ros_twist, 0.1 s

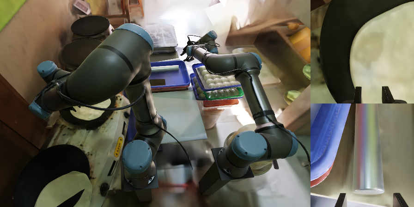R 923 -171 59, 20 61 -77, 93 14 35, 58. L 365 569 208, 7 -3 -100, 76 -64 7, 28. Camera -260 182 1013, 60 -6 -80, -10 -99 0

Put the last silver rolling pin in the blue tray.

right_twist: {linear: {x: 0.006, y: 0.040, z: -0.033}, angular: {x: 0.00, y: 0.00, z: 0.00}}
right_gripper: {position: 0.058}
left_twist: {linear: {x: 0.000, y: 0.000, z: 0.000}, angular: {x: 0.00, y: 0.00, z: 0.00}}
left_gripper: {position: 0.028}
